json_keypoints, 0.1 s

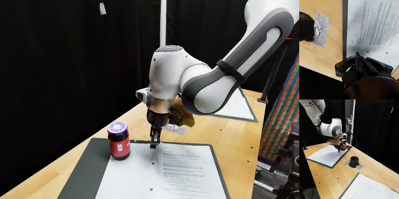R 615 333 46, 10 8 -99, -58 81 0, 0. Camera 358 661 474, 55 -67 -50, -77 -63 -1
{"arm": {"points": [602.4, 323.8, 165.2, 620.9, 324.6, 46.2, 609.0, 341.2, 46.2]}}

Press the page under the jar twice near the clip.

{"arm": {"points": [592.1, 325.6, 167.5, 610.5, 326.3, 48.5, 598.9, 342.8, 48.5]}}
